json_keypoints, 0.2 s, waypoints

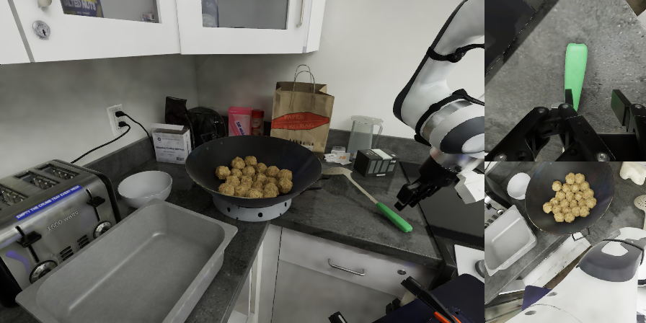R 323 -291 86, 29 -1 -96, 8 100 2, 46. Camera 47 362 492, 80 -39 -46, -44 -90 1
{"arm": {"points": [288.7, -290.3, 200.7, 320.7, -324.2, 85.2, 325.9, -258.1, 86.3]}}

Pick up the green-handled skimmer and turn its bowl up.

{"arm": {"points": [274.0, -299.3, 191.9, 303.5, -336.0, 76.6, 311.0, -270.3, 76.6]}}
